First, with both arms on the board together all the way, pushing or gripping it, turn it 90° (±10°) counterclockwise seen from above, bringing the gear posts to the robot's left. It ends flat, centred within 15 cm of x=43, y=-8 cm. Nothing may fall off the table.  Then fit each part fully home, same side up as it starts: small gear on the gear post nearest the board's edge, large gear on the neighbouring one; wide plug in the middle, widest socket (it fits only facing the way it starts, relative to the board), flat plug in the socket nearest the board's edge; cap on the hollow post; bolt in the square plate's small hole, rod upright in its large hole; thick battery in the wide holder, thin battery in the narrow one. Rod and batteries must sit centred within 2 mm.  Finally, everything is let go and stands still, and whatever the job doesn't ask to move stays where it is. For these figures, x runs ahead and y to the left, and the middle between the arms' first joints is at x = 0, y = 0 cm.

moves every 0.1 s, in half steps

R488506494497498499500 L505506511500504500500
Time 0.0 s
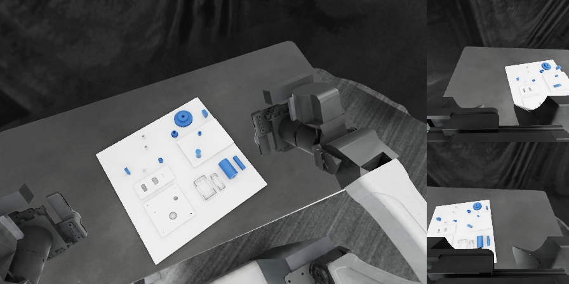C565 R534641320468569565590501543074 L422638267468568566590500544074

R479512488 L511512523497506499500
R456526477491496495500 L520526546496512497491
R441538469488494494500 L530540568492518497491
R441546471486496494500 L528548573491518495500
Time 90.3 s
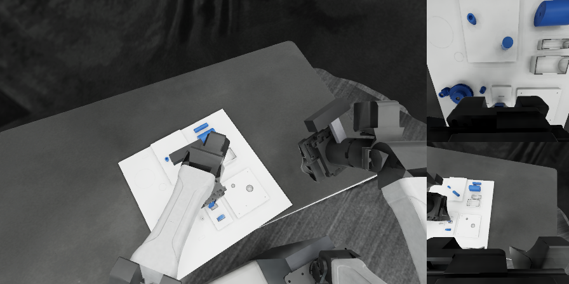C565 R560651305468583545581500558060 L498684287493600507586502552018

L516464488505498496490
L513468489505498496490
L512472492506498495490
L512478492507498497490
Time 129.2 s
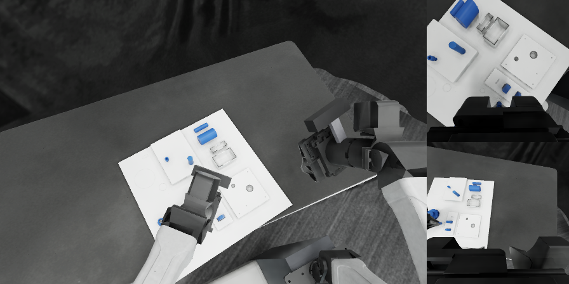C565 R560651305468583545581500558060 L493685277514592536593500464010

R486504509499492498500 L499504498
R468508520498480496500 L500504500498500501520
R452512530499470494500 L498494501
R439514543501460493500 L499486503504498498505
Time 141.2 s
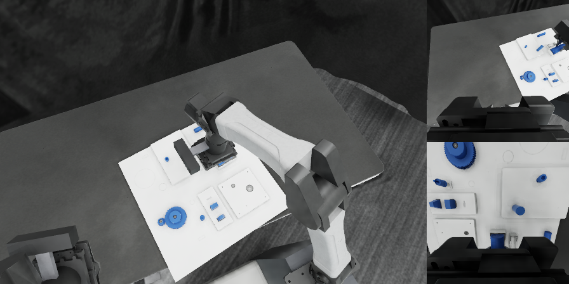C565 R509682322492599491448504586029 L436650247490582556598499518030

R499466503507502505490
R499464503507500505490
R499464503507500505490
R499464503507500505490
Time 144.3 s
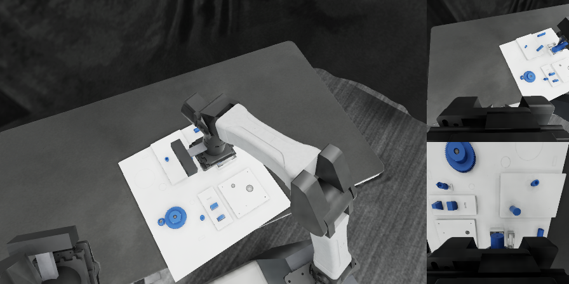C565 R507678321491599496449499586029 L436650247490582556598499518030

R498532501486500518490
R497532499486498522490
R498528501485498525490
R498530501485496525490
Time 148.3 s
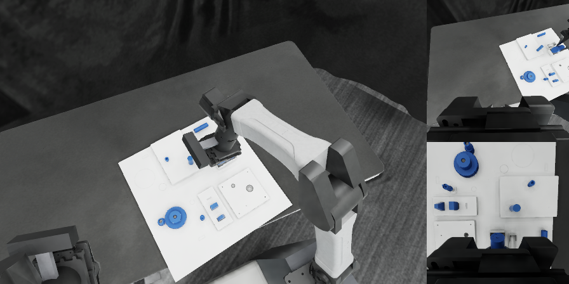C565 R509681322475596486450499586029 L436650247490582556598499518030

R501470502500500500490
R503470501501500497490
R505480497505500487490
R506488495507500479490
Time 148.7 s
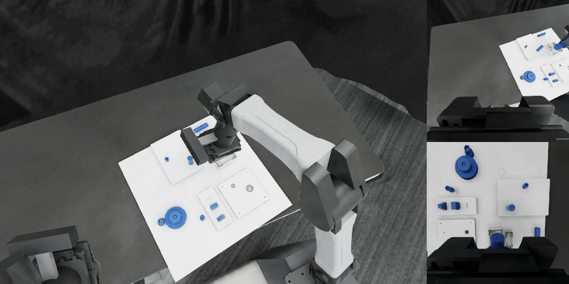C565 R508677323477597489450498586029 L436650247490582556598499518030

R505496493514500469490
R508504494519500462490
R514512498521502456490
R519516502522504454490
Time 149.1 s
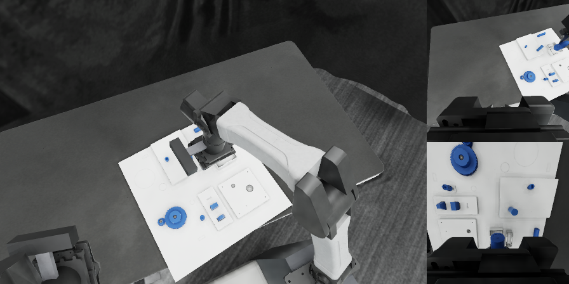C565 R507675321492600498447498585029 L436650247490582556598499518030

R519516507518506460490
R520516508514506469490
R520512508508506480490
R517512507505504487490
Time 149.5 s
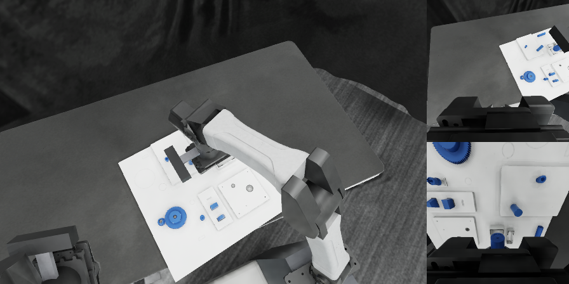C565 R508676322505600505448498585029 L436650247490582556598499518030

R513510505503502492490
R508512503499502494490
R506514499
R506514499
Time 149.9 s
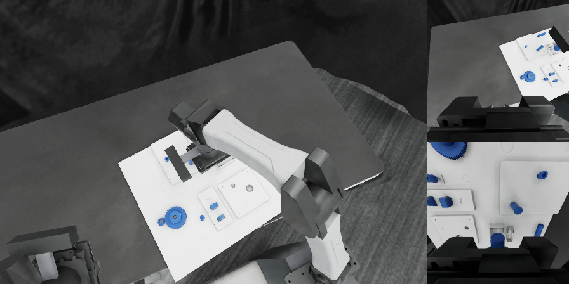C565 R509677322507600507448498586029 L436650247490582556598499518030

R504512500
R504508498
R504504498
hold
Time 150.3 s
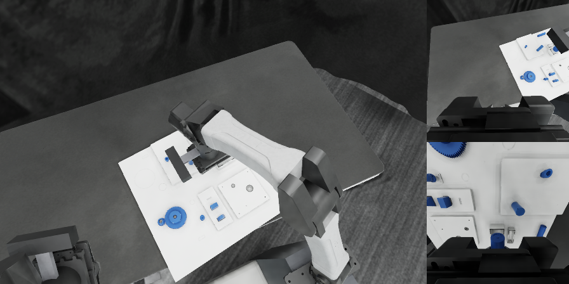C565 R509678322509599506449499586029 L436650247490582556598499518030

hold
R502502499
R502506499
R502510499501500497490
R502514499
R501518497503500496490
R500522496502500495490
R498524496
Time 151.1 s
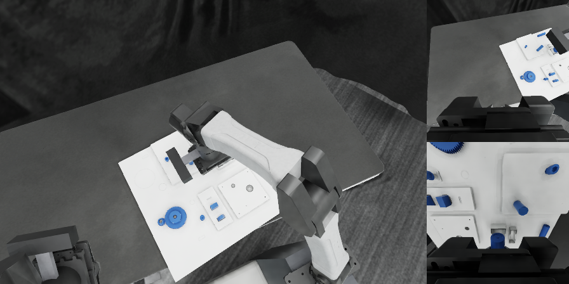C565 R510679322511599506449501586029 L436650247490582556598499518030

R495522498504498498490
R493518499
R492512502
R488508503
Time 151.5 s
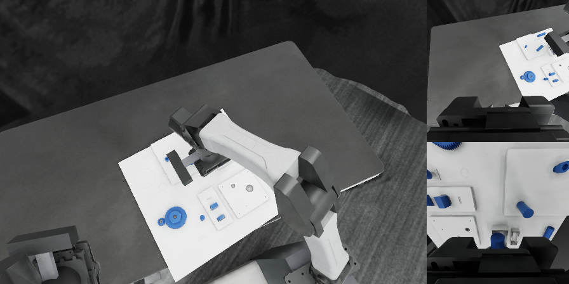C565 R510680321513599506449502586029 L436650247490582556598499518030

R488508503
R490508503
R492506502
R495504503
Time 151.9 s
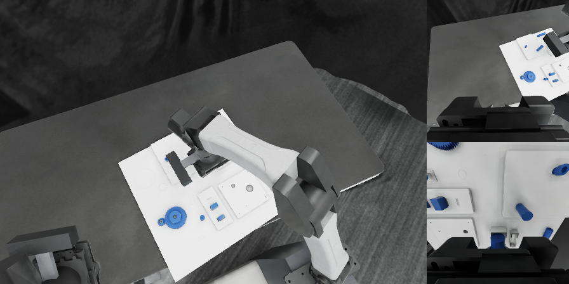C565 R509681321512599507448500586029 L436650247490582556598499518030

hold
hold
hold
hold
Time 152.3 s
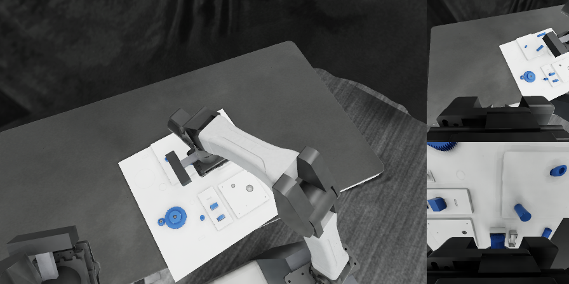C565 R509681322511599508448499586029 L436650247490582556598499518030

hold
R501498497
R499498498
R498500496
R496498495
R496500495
R494500496
R496502497497502504490
R497502499495502507490
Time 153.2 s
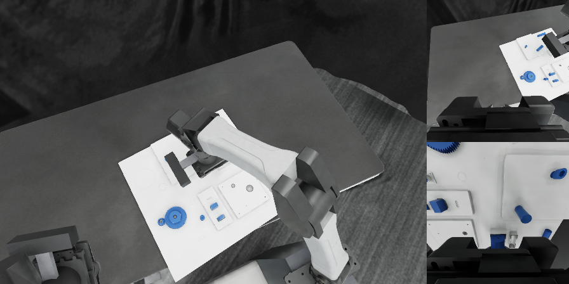C565 R509681321511599508448499585029 L436650247490582556598499518030

R498504501493502512490
R498506501492500515490
R497506499489500519490
R497500499487498520490
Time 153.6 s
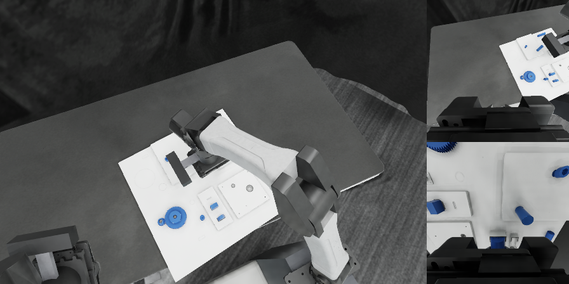C565 R509684321509599505449500586029 L436650247490582556598499518030

R496494497488498521490
R496490495490498520490
R496492495491498518490
R496496495492498515490
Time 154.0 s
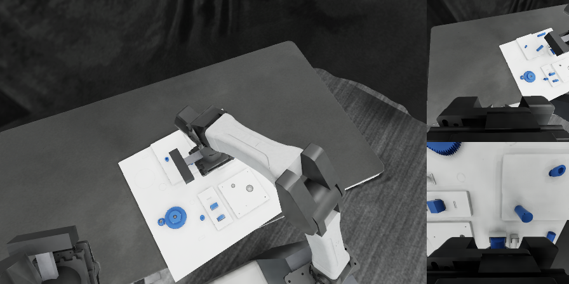C565 R509685322503600502449500586029 L436650247490582556598499518030

R496498495493498512490
R496500495494498512490
R496502495494498512490
R496504495494498512490
